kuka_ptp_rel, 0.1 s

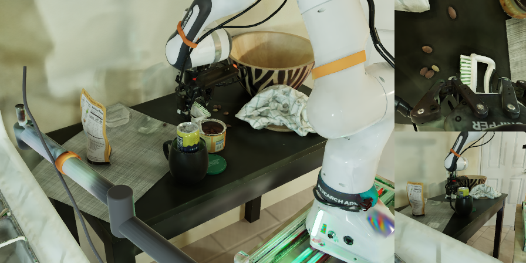R joints -6 36 -5 -113 6 149 -14, 601 -118 15, 1 0 -100, 3 100 0, 61. Camera -423 842 855, 61 -58 -54, -69 -73 0

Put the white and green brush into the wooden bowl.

PTP_REL {A1 0.31, A2 -1.32, A3 -0.31, A4 -0.30, A5 -0.38, A6 -0.96, A7 0.33}
GRIP(20.0)
